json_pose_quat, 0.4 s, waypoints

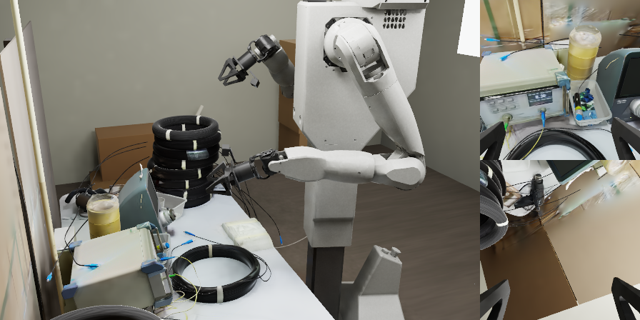R 395 -202 596, 77 7 -63, 25 88 40, 89. L 455 235 345, 94 -4 -35, -4 -100 2, 89. Base. Camera 446 1632 935, -6 -94 -34, -100 6 0
{"right": {"position": [0.395, -0.202, 0.596], "rotation": [0.409, 0.207, 0.879, 0.134], "gripper": 0.089}, "left": {"position": [0.455, 0.235, 0.345], "rotation": [0.017, 0.821, -0.010, 0.570], "gripper": 0.089}, "base": [0.000, 0.000, 0.000]}

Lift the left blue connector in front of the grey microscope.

{"right": {"position": [0.402, -0.124, 0.536], "rotation": [0.255, 0.208, 0.897, 0.294], "gripper": 0.090}}
